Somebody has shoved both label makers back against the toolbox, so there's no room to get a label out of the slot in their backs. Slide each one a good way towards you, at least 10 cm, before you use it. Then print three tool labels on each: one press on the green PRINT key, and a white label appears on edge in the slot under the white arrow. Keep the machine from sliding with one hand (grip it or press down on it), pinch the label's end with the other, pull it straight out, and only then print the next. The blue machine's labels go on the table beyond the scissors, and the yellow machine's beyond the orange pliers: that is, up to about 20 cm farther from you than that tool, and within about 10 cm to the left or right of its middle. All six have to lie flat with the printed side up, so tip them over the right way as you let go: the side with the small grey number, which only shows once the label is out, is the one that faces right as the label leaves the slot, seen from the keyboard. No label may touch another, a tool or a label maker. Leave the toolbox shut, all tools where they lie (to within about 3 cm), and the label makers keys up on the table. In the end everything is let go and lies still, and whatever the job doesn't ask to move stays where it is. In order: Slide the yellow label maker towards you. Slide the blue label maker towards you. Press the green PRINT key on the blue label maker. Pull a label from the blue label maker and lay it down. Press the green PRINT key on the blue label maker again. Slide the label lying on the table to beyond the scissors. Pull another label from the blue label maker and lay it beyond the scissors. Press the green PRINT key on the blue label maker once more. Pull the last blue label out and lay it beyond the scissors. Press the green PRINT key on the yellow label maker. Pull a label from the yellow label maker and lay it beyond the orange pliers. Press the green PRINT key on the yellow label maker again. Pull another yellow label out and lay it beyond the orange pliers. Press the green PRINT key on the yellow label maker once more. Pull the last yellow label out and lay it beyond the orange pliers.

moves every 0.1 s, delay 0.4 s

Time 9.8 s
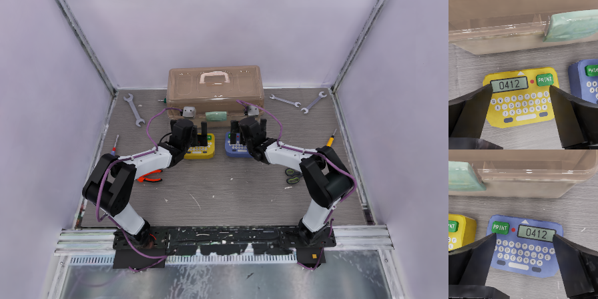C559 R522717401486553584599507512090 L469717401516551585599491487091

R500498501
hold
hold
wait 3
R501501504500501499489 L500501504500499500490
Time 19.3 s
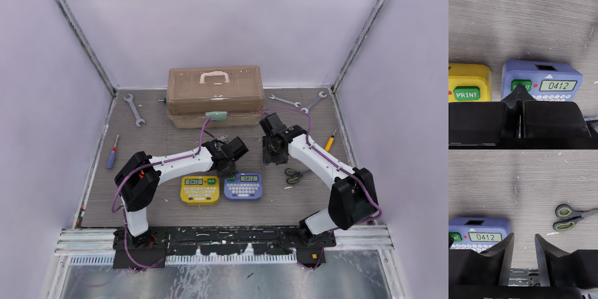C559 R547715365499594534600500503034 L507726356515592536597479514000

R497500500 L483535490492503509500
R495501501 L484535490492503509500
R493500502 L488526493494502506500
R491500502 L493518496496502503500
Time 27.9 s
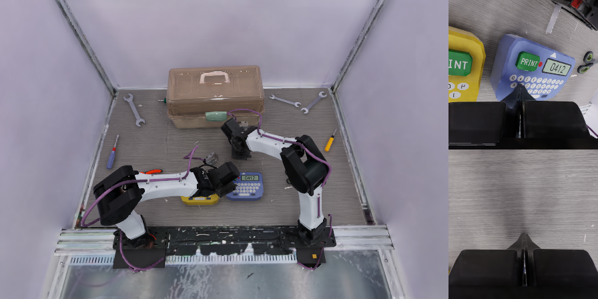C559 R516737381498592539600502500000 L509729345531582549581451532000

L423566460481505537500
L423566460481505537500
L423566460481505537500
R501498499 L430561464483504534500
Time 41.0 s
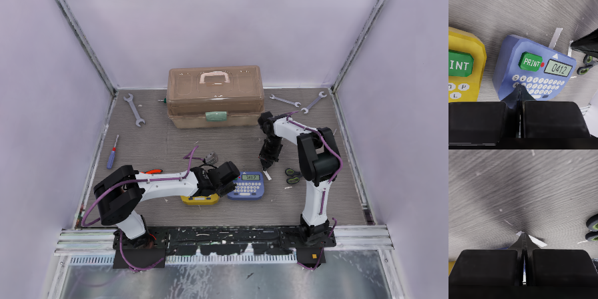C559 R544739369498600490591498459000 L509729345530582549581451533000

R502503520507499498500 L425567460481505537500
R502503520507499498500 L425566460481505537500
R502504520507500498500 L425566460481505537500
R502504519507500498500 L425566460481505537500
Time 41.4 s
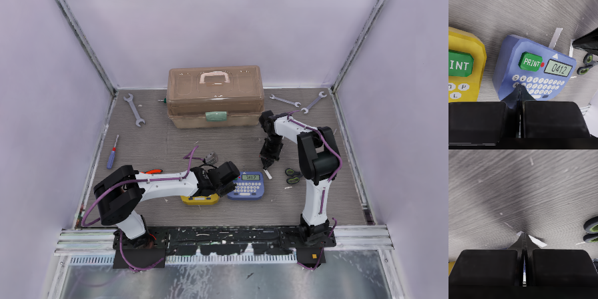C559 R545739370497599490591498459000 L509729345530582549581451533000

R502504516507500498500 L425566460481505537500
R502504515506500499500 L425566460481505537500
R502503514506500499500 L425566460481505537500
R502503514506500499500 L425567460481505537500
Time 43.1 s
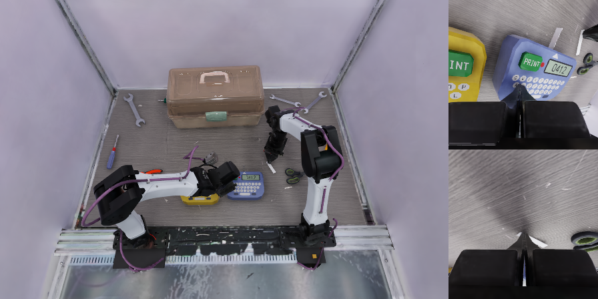C559 R551739378498600499591502458000 L509729345530582549581451533000

R519500518 L425567460481505537500
R516500513 L425567460481505537500
R513502508498497499500 L425567460481505537500
R511501507498498499500 L425567460481505537500
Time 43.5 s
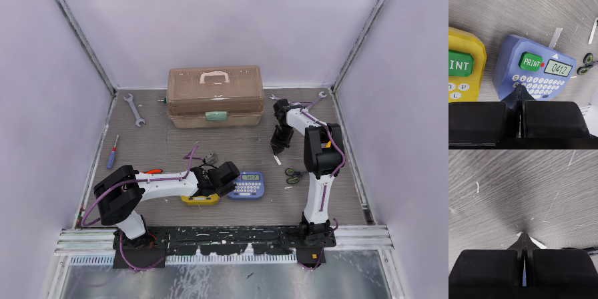C559 R559739389499600505591503458000 L509729345530582549581451533000

R511502505 L425567460481505537500
R509500502 L425567460481505537500
R506500502 L425566460481505537500
R506501502497498500500 L425566460481505537500
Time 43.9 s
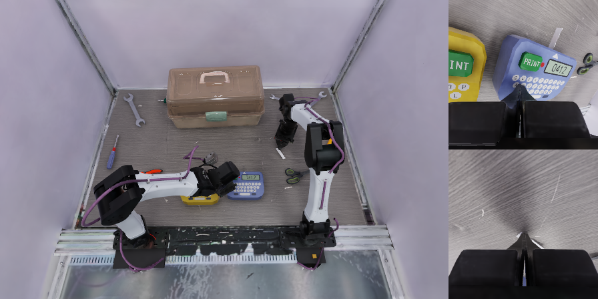C559 R564739395500600507591503459000 L509729345530582549581451533000

R505502502497498500500 L425566460481505537500
R505501502 L425567460481505537500
R504501499 L425566460481505537500
R502500497 L425566460481505537500
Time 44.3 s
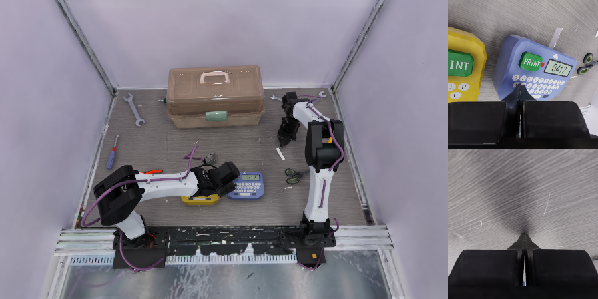C559 R566739398501600508591502459000 L509729345530582549581451533000

R501501496 L425566460481505537500
R500502495 L425567460481505537500
R500500500500500500500 L425566460481505537500
L425566460481505537500
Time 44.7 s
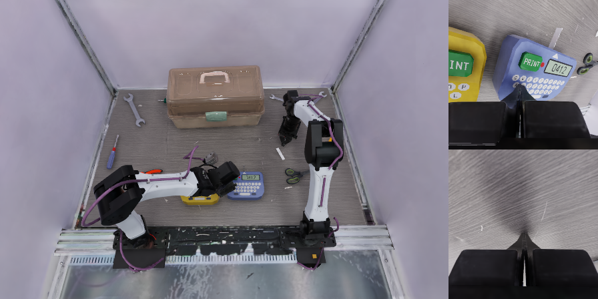C559 R568739400501600507592502460000 L509729345530582549581451533000

L425567460481505537500
L425567460481505537500
L425567460481505537500
L425566460481505537500
L425567460481505537500
L425567460481505537500
L425566460481505537500
L425566460481505537500
L425567460481505537500
L425567460481505537500
R500497499 L425567460481505537500
R500494499 L425566460481505537500
R498483494502498499514 L425566460481505537500
R496472489504495498507 L425566460481505537500
R489460476509489496513 L425567460481505537500
R480447464514483495505 L425567460481505537500
R462442457517479496515 L425567460481505537500
R446445460518477497509 L425566460481505537500
R433460460515479499512 L425567460481505537500
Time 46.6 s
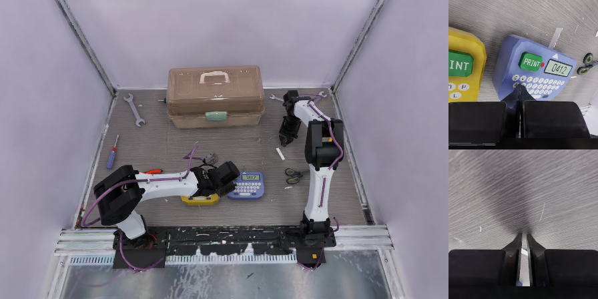C559 R569739399503600508592500461008 L509729345530582549581451533000

R428476457510482500507 L425566460481505537500
R428485455507486500510 L425567460481505537500
R429487456507490501506 L425566460481505537500
R439493464507494502506 L425566460481505537500
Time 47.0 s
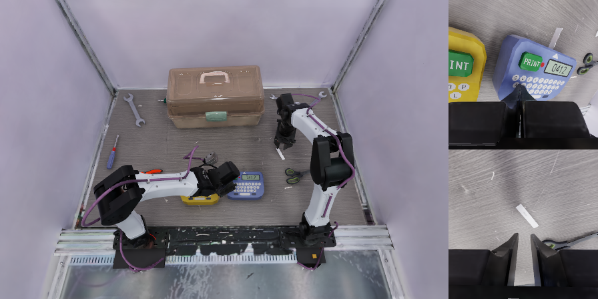C559 R559725387505597523598500479022 L509729345530582549581451533000

R447498472506498502500 L425566460481505537500
R461506482504502503500 L425566460481505537500
R470513490503504502500 L425566460481505537500
R479515494501505501500 L425566460481505537500
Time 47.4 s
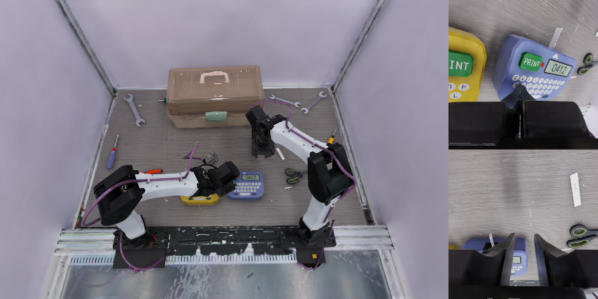C559 R536722375502595530600498501033 L509729345530582549581451533000

R484514494500504501500 L425567460481505537500
R490506493500503501500 L425567460481505537500
R492500494 L425566460481505537500
R495498494 L425567460481505537500
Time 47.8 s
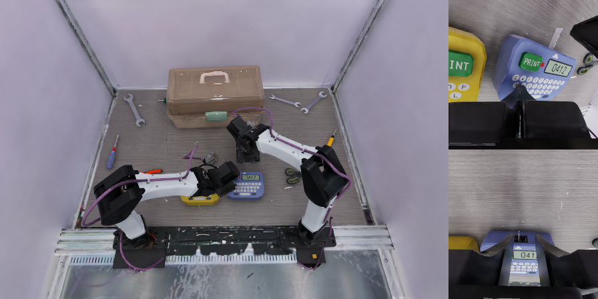C559 R523724370500594535600499504034 L509729345530582549581451533000

R497498493 L425567460481505537500
R497498493 L425567460481505537500
R497498492 L425566460481505537500
R498498493 L424567460481505537500
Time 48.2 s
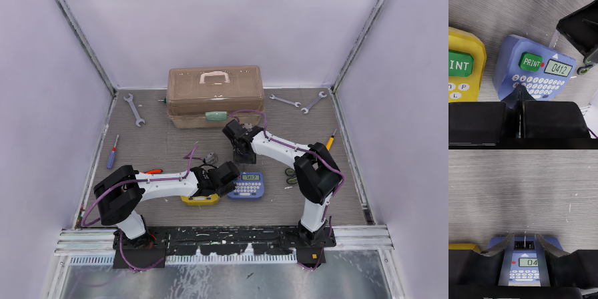C559 R521727371501594535600499501034 L509729345530582549581451533000

R499498494 L425566460481505537500
R501498495 L425567460481505537500
R503499496 L425566460481505537500
R503499496 L425567460481505537500
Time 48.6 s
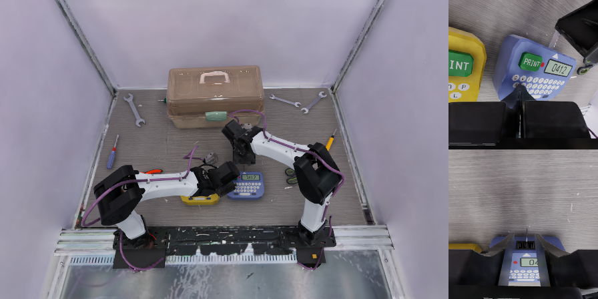C559 R520727370500594535600499501034 L509729345530582549581451533000

R502498497 L425567460481505537500
R501496499 L425566460481505537500
R500496500 L425567460481505537500
R499496501 L425566460481505537500
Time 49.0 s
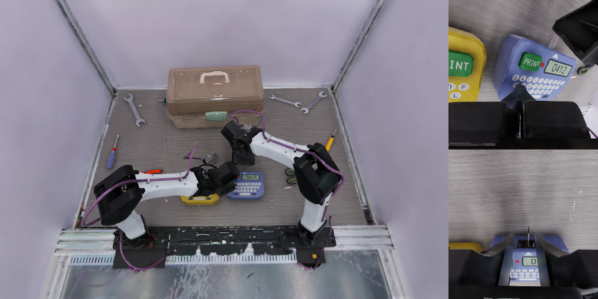C559 R519728369500594535600499500034 L509729345530582549581451533000

R499497501 L425567460481505537500
L425566460481505537500
L425566460481505537500
L425567460481505537500
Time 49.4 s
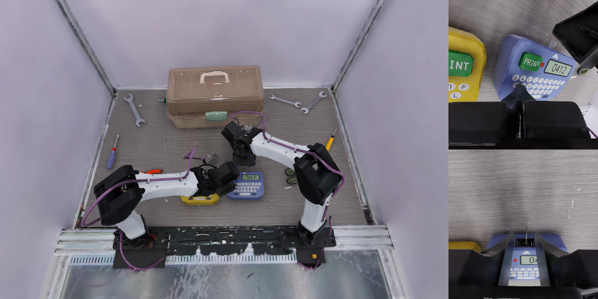C559 R520728369501594534600499500034 L509729345530582549581451533000

R500507501500499501494 L425566460481505537500
R501513501500499501494 L425567460481505537500
R502522501500499501485 L425567460481505537500
R501526502500499501489 L425567460481505537500
R498525504501499502485 L425566460481505537500
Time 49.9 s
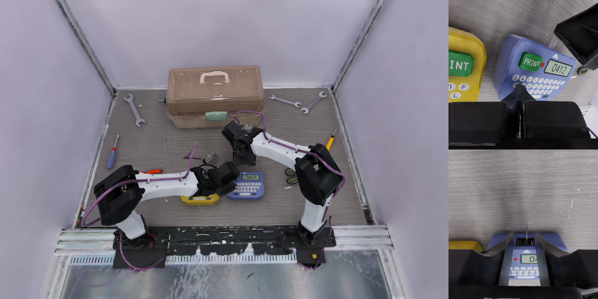C559 R520727369501594535600499500034 L509729345530582549581451533000

R497524505501499502492 L425567460481505537500
R497520505500499501495 L425566460481505537500
R497516504 L425566460481505537500
R498513504 L425567460481505537500
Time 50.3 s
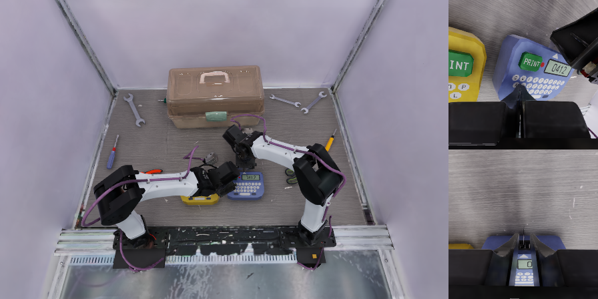C559 R521732367501594534600499500018 L509729345530582549581451533000

R499512503 L425567460481505537500
R499512502 L425566460481505537500
R500512502 L425566460481505537500
R500511501 L425566460481505537500
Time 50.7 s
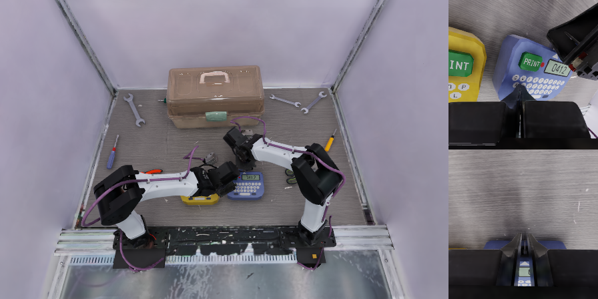C559 R521734368500593536600500500012 L509729345530582549581451533000

R501507501 L425566460481505537500
R500502501 L425567460481505537500
L425567460481505537500
L425567460481505537500
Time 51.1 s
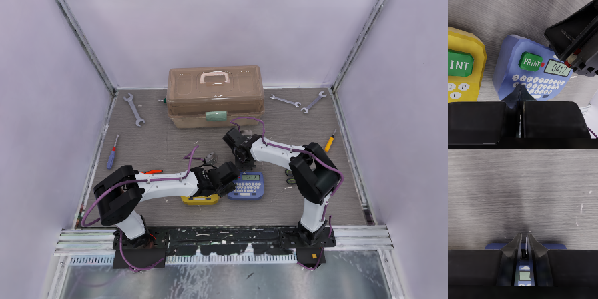C559 R520736368500594535600500501012 L509729345530582549581451533000

L425566460481505537500
R501500499500500500488 L425566460481505537500
R501500500500500500488 L425567460481505537500
R501500500500500500494 L425566460481505537500
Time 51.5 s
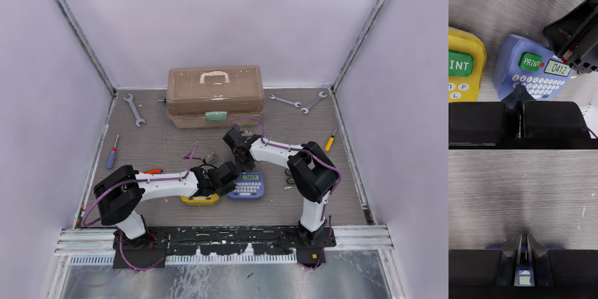C559 R520737369500594535600500501012 L509729345530582549581451533000

L425567460481505537500
R499498504502501501500 L425567460481505537500
R498497508504501501500 L425566460481505537500
R497494514506502502499 L425566460481505537500
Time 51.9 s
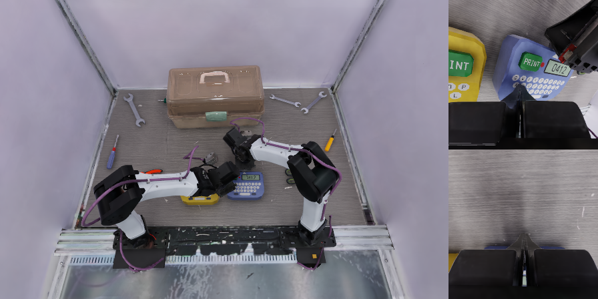C559 R521737369500594534600500501001 L509729345530582549581451533000

R495492520509503503499 L425567460481505537500
R496492527509503503499 L425567460481505537500
R495492535509503503499 L425566460481505537500
R495492542509502503499 L425566460481505537500
R495491549509502502500 L425567460481505537500
R495491550510502502500 L424567460481505537500
R496491546509502502500 L425566460481505537500
R496491532508501501500 L425566460481505537500
R496491520506500500500 L425566460481505537500
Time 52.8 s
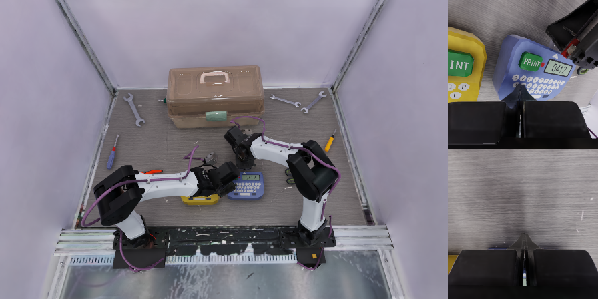C559 R521737371499594534600501501001 L509729345530582549581451533000

R496490513505499500500 L425567460481505537500
R496490512505500499500 L425566460481505537500
R496490512505500500500 L425566460481505537500
R496490512505500500500 L425567460481505537500
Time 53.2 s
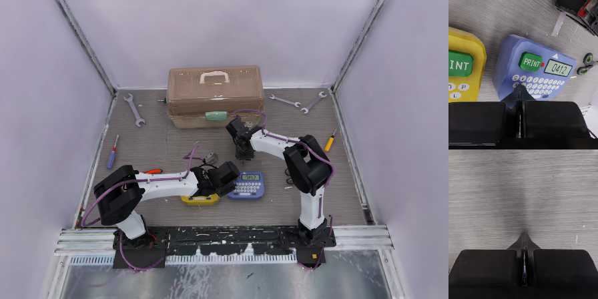C559 R521738381498593537600503499001 L509729345530582549581451533000

R497492510504500500500 L425566460481505537500
R498495506 L425566460481505537500
R499498503 L425566460481505537500
L425567460481505537500
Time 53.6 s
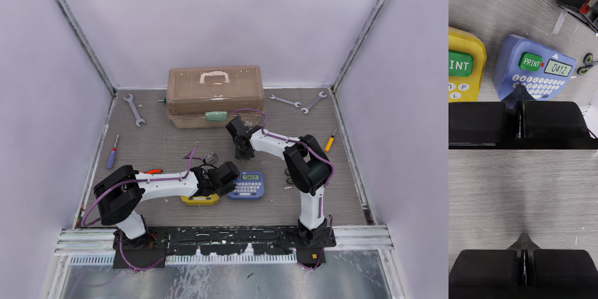C559 R520737382498592539600503499001 L509729345530582549581451533000

L425567460481505537500
L425566460481505537500
L425566460481505537500
L425567460481505537500
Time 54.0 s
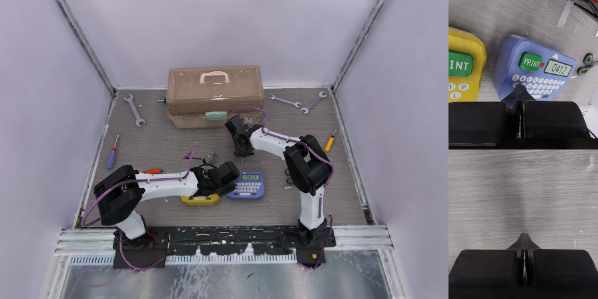C559 R520735384498591542600503499001 L509729345530582549581451533000

L425566460481505537500
R502496499 L431561463483505534500
R504493499 L437555467484504531500
R508485498 L450544473487503525500
R512477498 L462533479490503519500
R526466498502495496500 L474522486493502513500
R538455499504490492500 L484516491495501508500
R552456502509478483500 L490506494497501506500
R562467502511469474500 L496495497498500503500
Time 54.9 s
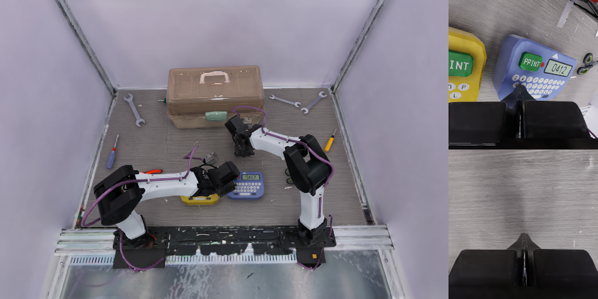C559 R520735384499591541600502500001 L509729345530582549581451533000

R570482500512462466500 L496486498498501503500
R571492502512458462500 L496476498499501503500
R571493509514456461500 L499473511498507507500
R569488516516455462500 L504470524497512509500
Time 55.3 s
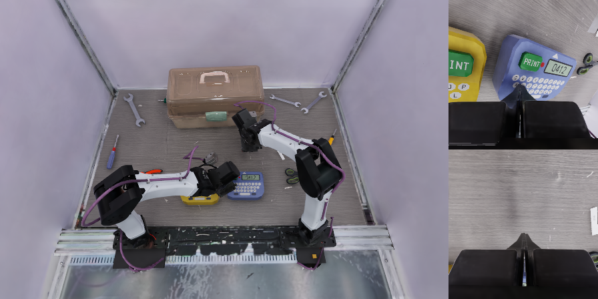C559 R529725386500589546599494510001 L508729345530582549581451533000

R568489524517457466500 L507474537496519513500
R565492530517459468500 L503488541494523518500
R554502535514468477500 L497506526494522518500
R542510536512474485500 L496515511494519514500
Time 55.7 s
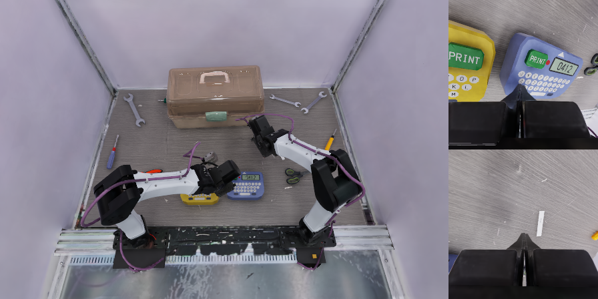C559 R550725385509583555581462544001 L507726345524585546584458533000

R529515538509481493500 L495515499496514508500
R523524536507486497500 L500510498497510502500
R513525526504489500500 L503507500499507499500
R505521519504491502500 L502512500498505499500
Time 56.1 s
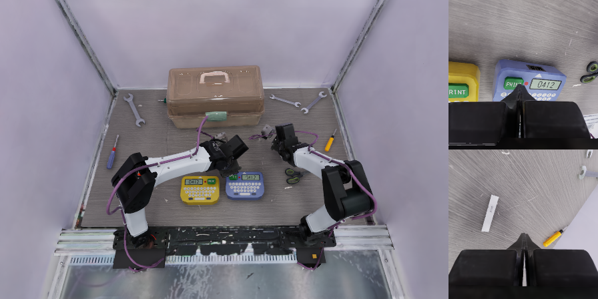C559 R573726391514574566550437560001 L509723359518590541593471523000

R498511513505493503500 L495521495496504503500
R495508510505494504500 L488529491493504507500
R495506506504496504500 L485532488492504509500
R496507503503497504500 L482536486491503511500
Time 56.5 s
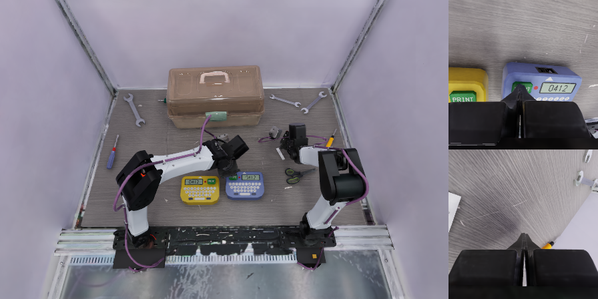C559 R583734399513572568540433563001 L508726358515591538596477516000

R496504499502497503514 L482536486491503510500
R496502497501497503511 L482536487491503510500
R495500494501497503520 L486527491493503508500
R495500493500498504510 L491519493494503505500
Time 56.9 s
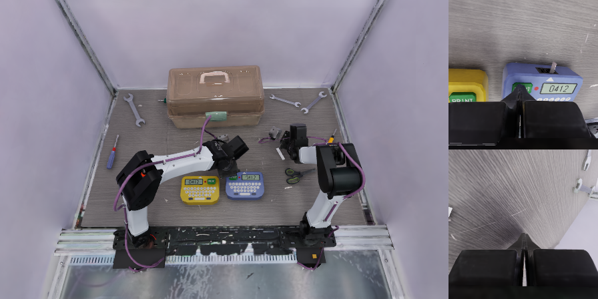C559 R583737403510570571538431562001 L508727358516591538596477516000

R495498492500498504509 L498502497496503501500
R494496492500498504500 L504486500499503498500
R493493490500498504500 L505480492500498493500
R492489489500498504500 L505476485502494488500
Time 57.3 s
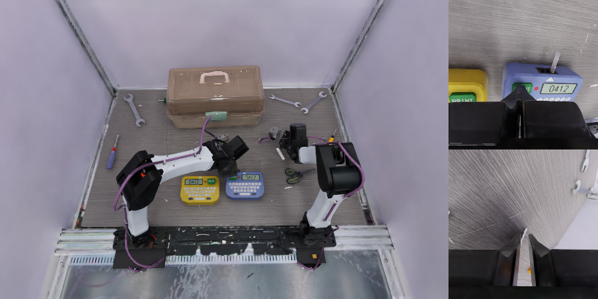C559 R583737403510569572537430561017 L508727358516591538596477516000

R484480483499501506500 L505480476504487482500
R477473476498505509500 L507483469507483476500
R458474465493517518506 L513488477509482475500
R443477458489529526506 L517492488509482475500
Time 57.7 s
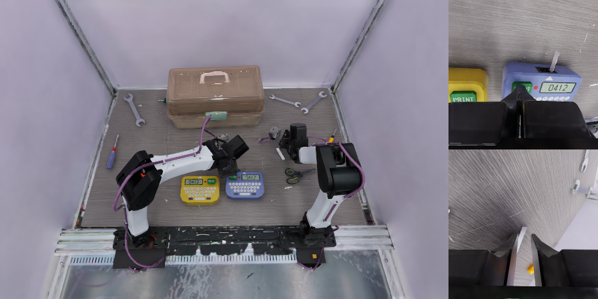C559 R583736403510569572537430562022 L507726358516591538596477517000

R435483453485539532506 L519495503508486480500
R436488446481546535500 L516498510507490484500
R443493439478550535500 L515497512506494488500
R445495436476552535500 L511501509504496491500
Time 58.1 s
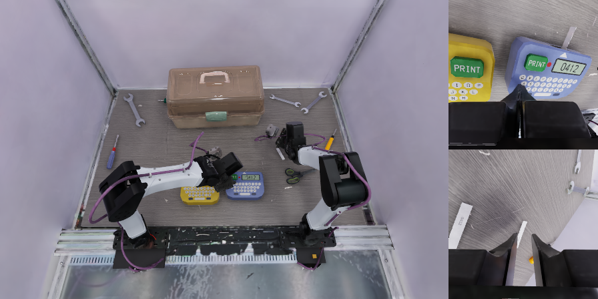C559 R575728398508571570544434561026 L505727345521589541590466526000

R444500436476551533505 L504507505502498495500
R442504436475549532505 L499513502501499499500
R447513444478540526500 L486522495498500506500
R452519455482532520500 L474531488494501513500
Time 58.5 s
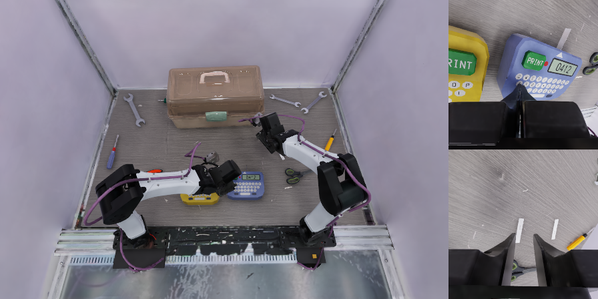C559 R552720389505581559579461547029 L508729345527584547583455532000

R463524469487522513500 L462540481491502519500
R469525479491515508500 L451549475488503524500
R478518486494510505500 L442557470486504529500
R483512491497507504500 L431566464483504534500
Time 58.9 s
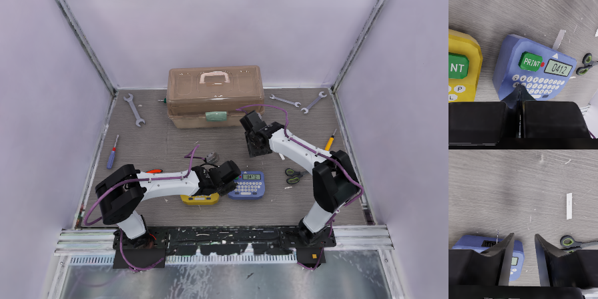C559 R534719376501590543598491517034 L509729346530582549581451533000

R488504496498505504500 L427568461482505536500
R492500498499504504500 L423571459481505538500
R495499499499503504500 L424567460481505537500
R496500497499503503500 L424567460481505537500
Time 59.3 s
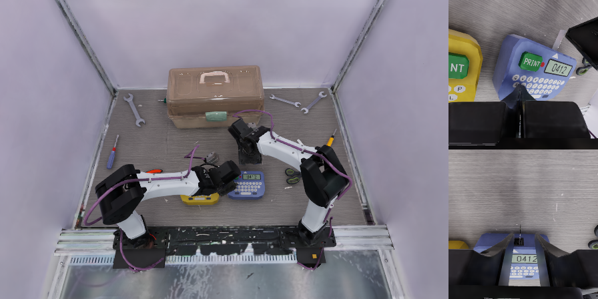C559 R526726370502594535600496505034 L509729346530582549581451533000

R497500496499502503500 L424567460481505537500
R497501496499502503500 L424567460481505537500
R498501496499502502500 L424567460481505537500
R499501496 L424567460481505537500
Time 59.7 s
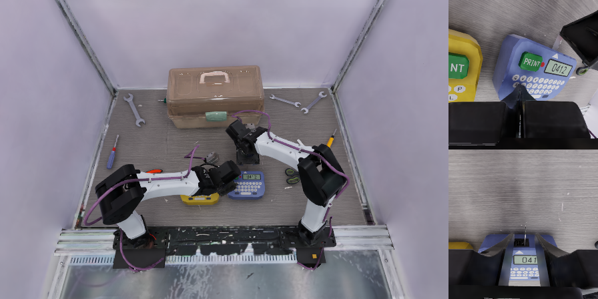C559 R524727370501594535600498503034 L509729346530582549581451533000

R500501496 L424567460481505537500
R500501496 L424567460482505537500
R501501497 L424567460482505537500
R501501497 L424567460481505537500
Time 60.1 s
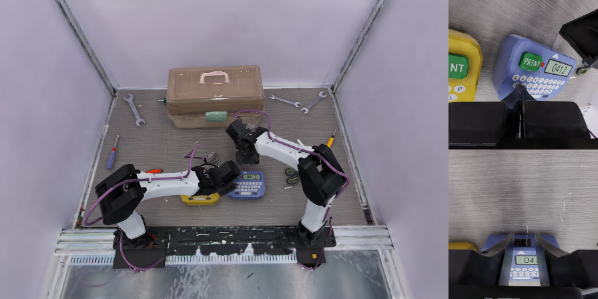C559 R523727370500594535600499501034 L509729346530582549581451533000

R502501498 L424567460481505537500
R502501498 L424567460481505537500
R502500498 L424567460482505537500
R502499499 L424567460481505537500
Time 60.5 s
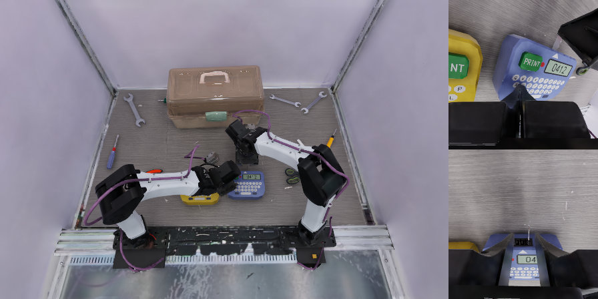C559 R523727370500594535600500500034 L509729346530582549581451533000

L424567460481505537500
L424567460481505537500
L424567460482505537500
L424567460482505537500
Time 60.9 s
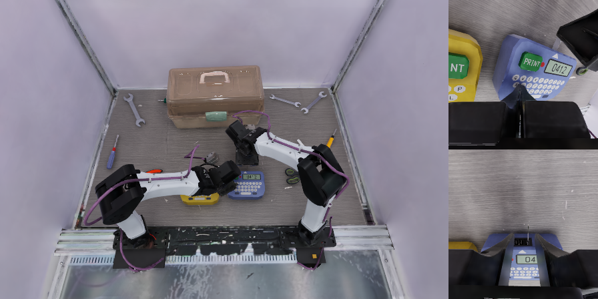C559 R523727369500594534600500500034 L509729346530582549581451533000

L424567460481505537500
L424567460481505537500
L424567460481505537500
L424567460481505537500
L424567460481505537500
L424567460481505537500
L424567460481505537500
R502507501500500500494 L424567460481505537500
R503513501500500500494 L424567460482505537500
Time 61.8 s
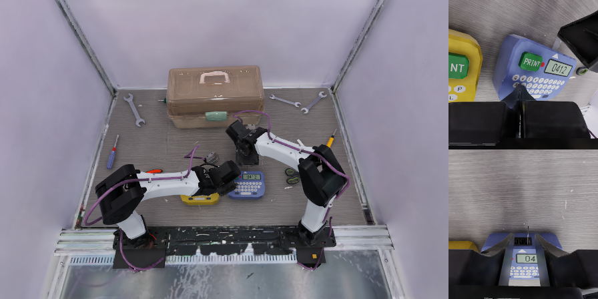C559 R523727369500594535600500500034 L509729346530582549581451533000

R504521502500500500485 L424567460481505537500
R502525505501499501489 L424567460481505537500
R499524507501499502486 L424567460481505537500
R498523508501499502493 L424567460481505537500
R496518508501500502495 L424567460481505537500
R496515507 L424567460481505537500
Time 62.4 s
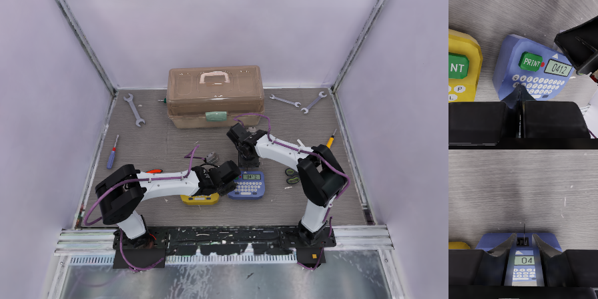C559 R525730367501594533600498500022 L509729346530582549581451533000

R497513506 L424567460481505537500
R498511505 L424567460481505537500
R499511504 L424567460482505537500
R500510503 L424567460481505537500
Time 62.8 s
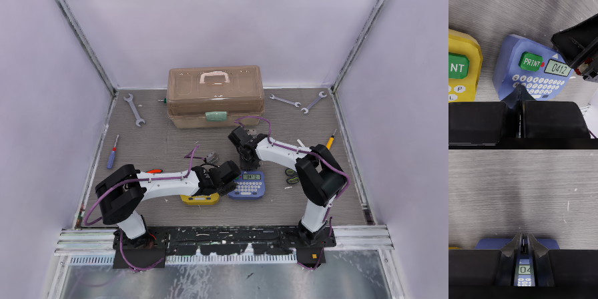C559 R525734368500594535600500501012 L509729346530582549581451533000

R500506502 L424567460481505537500
R500502501 L424567460481505537500
L424567460482505537500
L424567460481505537500
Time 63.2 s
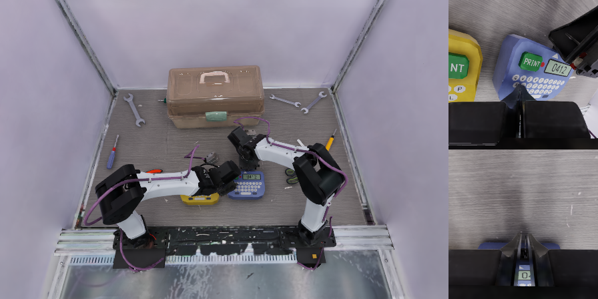C559 R524736369500594535600500501012 L509729346530582549581451533000

L424567460481505537500
L424567460481505537500
R501499500500500499487 L424567460481505537500
R501499500500500499487 L424567459481505537500
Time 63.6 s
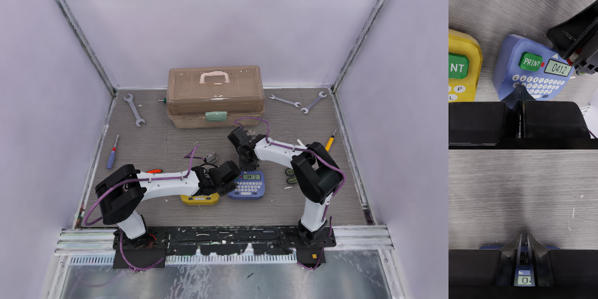C559 R524737369499594534600501501012 L509729346530582549581451533000

R501499500500500499494 L424567460481505537500
L424567460481505537500
R499498504502500500500 L424567460481505537500
R498496508504501501500 L424567460481505537500
